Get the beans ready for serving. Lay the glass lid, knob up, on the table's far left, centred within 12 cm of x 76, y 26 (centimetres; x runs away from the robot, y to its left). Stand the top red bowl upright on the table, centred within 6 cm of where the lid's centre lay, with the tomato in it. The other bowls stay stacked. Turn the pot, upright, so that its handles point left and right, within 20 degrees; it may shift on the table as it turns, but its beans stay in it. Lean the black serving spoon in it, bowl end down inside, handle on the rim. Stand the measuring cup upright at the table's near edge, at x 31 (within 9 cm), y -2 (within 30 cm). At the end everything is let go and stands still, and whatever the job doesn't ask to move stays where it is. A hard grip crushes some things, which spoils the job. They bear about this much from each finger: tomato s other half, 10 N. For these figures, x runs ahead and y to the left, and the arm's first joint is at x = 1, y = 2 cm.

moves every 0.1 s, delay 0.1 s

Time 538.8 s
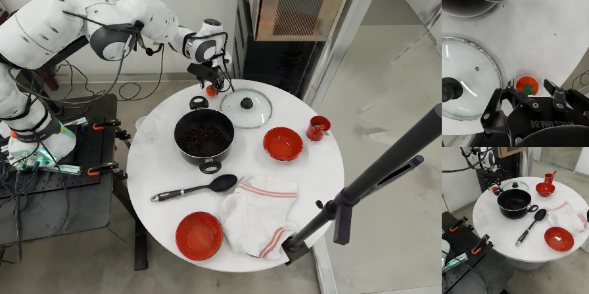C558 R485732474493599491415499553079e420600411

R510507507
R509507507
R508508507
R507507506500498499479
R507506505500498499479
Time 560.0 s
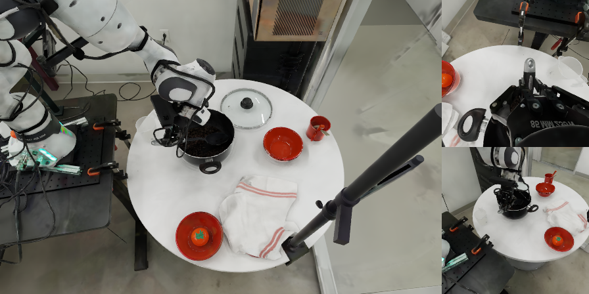C558 R446704382453586480460500592029e402557371

R497495504
R497495504500499501526
R497495504500499501526
R497495503500499501526
R497495502500499501518
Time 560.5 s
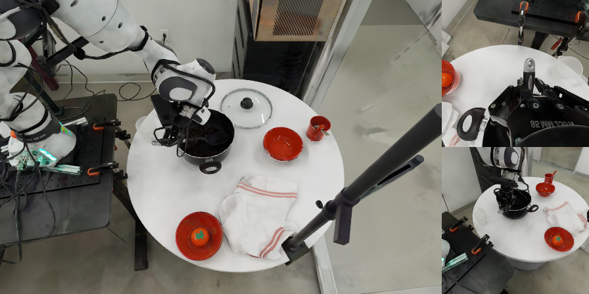C558 R446705383453586479460500592044e403557371

R498495501500500501505
R499495500
R499496500
R499497501
R499497501
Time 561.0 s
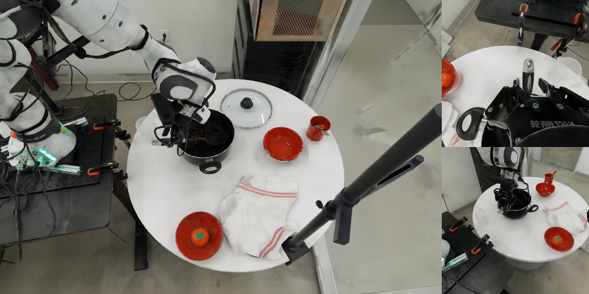C558 R446704383452585478459501591055e403557372

R498497501
R498497501
R498497501
R498498501
R498499501
R497499502
R497500502
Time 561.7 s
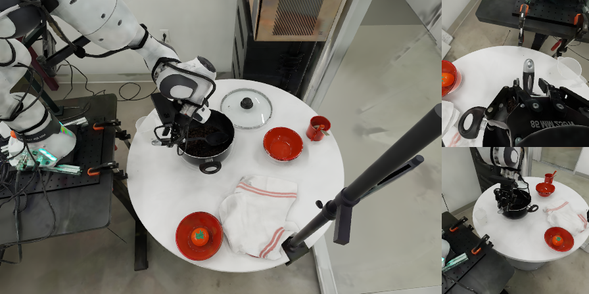C558 R446703383452585478459501591055e402557372

R497500502
R498500501
R498500500
hold
hold
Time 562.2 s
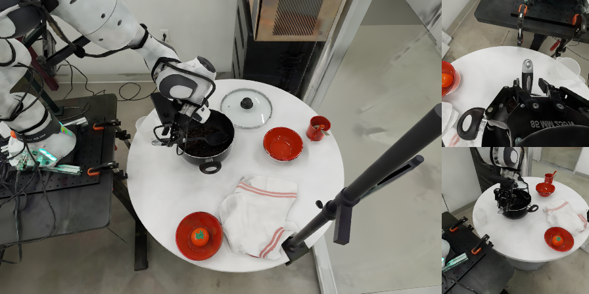C558 R446703383452585479460500592055e402557372

hold
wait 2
R504494502
R508488503
R514476506
R520466508
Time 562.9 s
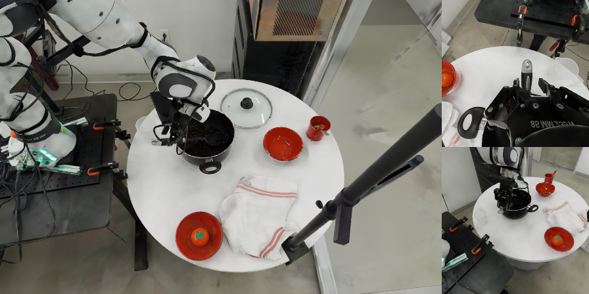C558 R446702384452585479460500592055e401556372

R525460510
R528458510
R525465509
R521473507
R515486505
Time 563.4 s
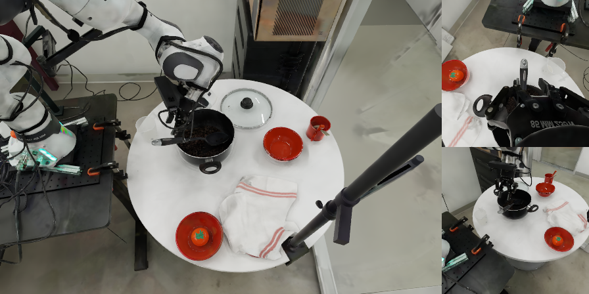C558 R453688387453586479460500592055e397552374

R510494503
R507500502
R506501502
R506501502
R506501502
R506502502
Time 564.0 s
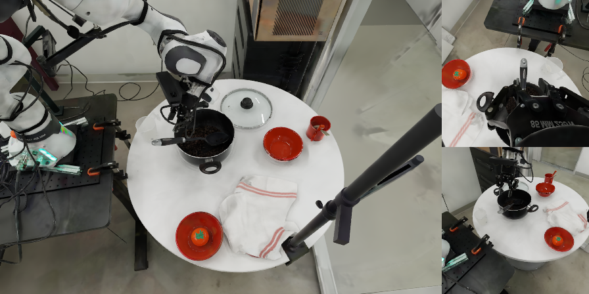C558 R454685387453586479460500591055e396552374

R505503502
R504505502
R503506501
R502505500
R501503499
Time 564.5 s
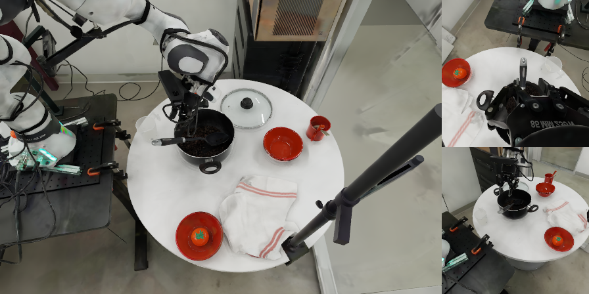C558 R456685388452585479459500591055e397553374

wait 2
R499498500
R499498500
R499498499
R499498499
R499498499
R499498499
R499498499
R499498499
R499498499
R499498499
R499498499
R499498499
hold
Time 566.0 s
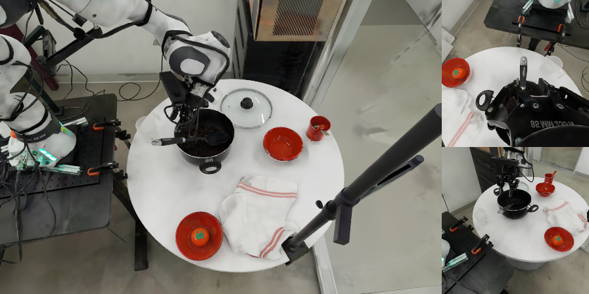C558 R456685388452585479460500591055e398553374

hold
hold
R498501500
R498501500
R498501500
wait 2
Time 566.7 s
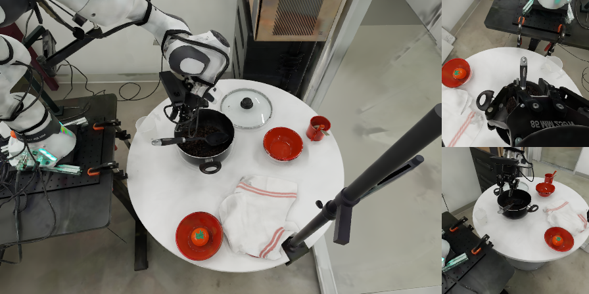C558 R456685388452585479460500591055e398553374

hold
hold
hold
hold
hold
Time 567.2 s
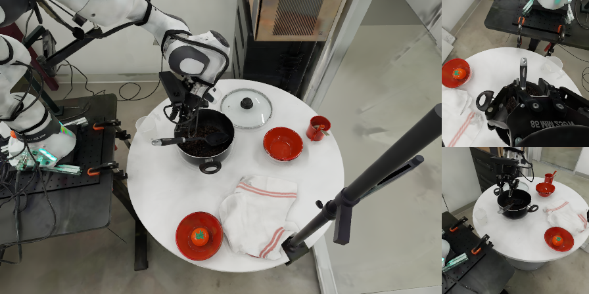C558 R456685388452585479460500591055e398553374

done
